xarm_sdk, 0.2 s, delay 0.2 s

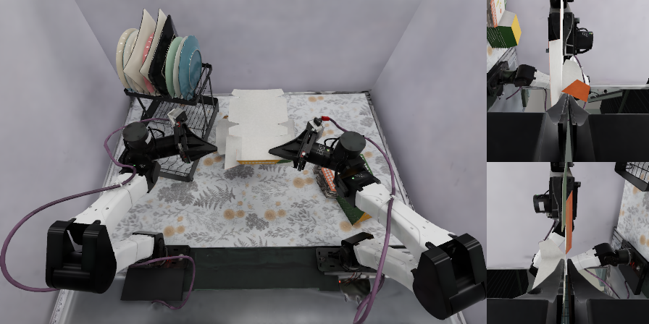R 230 -56 296, 40 92 -2, -1 -1 -100, 2. L 237 111 302, 27 -96 2, 3 3 100, 0. Camera -140 6 849, 52 3 -86, 2 -100 -2
right.set_servo_cartesian([230.2, -55.8, 295.7, -90.9, 0.1, -23.4])
right.set_gripper_position(17)
left.set_servo_cartesian([236.8, 111.5, 302.0, 88.8, 1.9, 15.4])
left.set_gripper_position(0)

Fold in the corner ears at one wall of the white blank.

right.set_servo_cartesian([224.7, -68.0, 293.8, -91.2, 0.3, -23.5])
right.set_gripper_position(0)
left.set_servo_cartesian([254.9, 90.8, 261.2, 88.5, 1.6, 9.4])
